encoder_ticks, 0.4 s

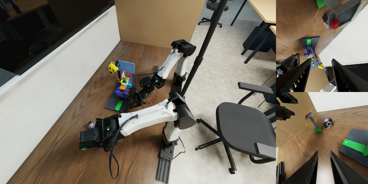R joints 53 101 46 30 0 25, 288 138 124, 54 73 -42, 62 -69 -38, 29. L joints 31 92 79 -61 48 -79, 352 317 217, 54 -53 -66, 84 35 41, 51. Camera 117 508 782, 19 -59 -79, -95 -31 0
2655,3196,2573,2395,2050,2328,29,2397,3098,2951,1358,2589,1147,51

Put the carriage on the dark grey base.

2655,3196,2573,2395,2050,2328,29,2473,3212,3018,1313,2606,1181,52
